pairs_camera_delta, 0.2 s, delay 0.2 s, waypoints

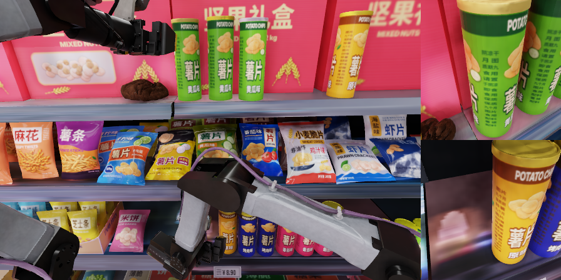R -13 316 754, 36 -8 93, 93 10 -36, 93. L -126 -222 524, 52 -15 84, 85 18 -49, 92. Camera 427, -3 -92 -40

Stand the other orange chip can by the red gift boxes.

R: position x=+0 y=-6 z=-1 rotation rx=+2.4 ry=+0.4 rz=-0.7 grip=+1 | L: position x=+0 y=+0 z=-1 rotation rx=+0.6 ry=+0.1 rz=+0.0 grip=+1
